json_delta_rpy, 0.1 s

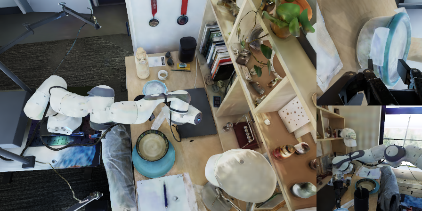R 622 91 85, -48 69 -54, -31 44 84, 43. Camera 543 -564 1273, 3 46 -89, 100 -7 0

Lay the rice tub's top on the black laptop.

{"arm": {"position": {"x": -1.2, "y": 2.0, "z": -1.2}}}
